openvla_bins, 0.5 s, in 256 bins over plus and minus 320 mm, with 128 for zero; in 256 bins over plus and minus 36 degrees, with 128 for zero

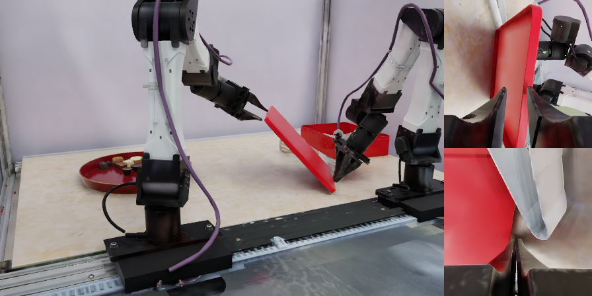R 307 77 1100, -59 78 20, 81 58 13, 0. L 99 -94 1084, 73 25 64, 47 -86 -19, 23. Camera 367, 0 -97 -26

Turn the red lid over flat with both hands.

129 129 128 128 130 126 0 153 121 126 125 149 65 66
